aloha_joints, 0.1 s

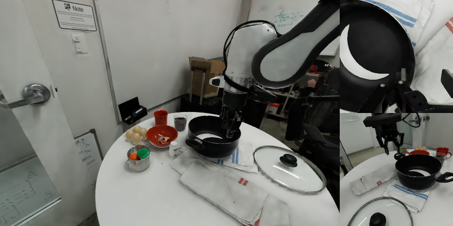R joints -9 33 3 -115 -8 148 -33, 600 -61 174, -1 -3 -100, -54 84 -2, 50. Camera 515 431 480, 51 -72 -46, -81 -58 1
[-0.152, 0.575, 0.050, -2.006, -0.131, 2.584, -0.582, 0.60]

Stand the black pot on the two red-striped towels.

[-0.174, 0.595, 0.074, -1.971, -0.089, 2.572, -0.633, 0.59]
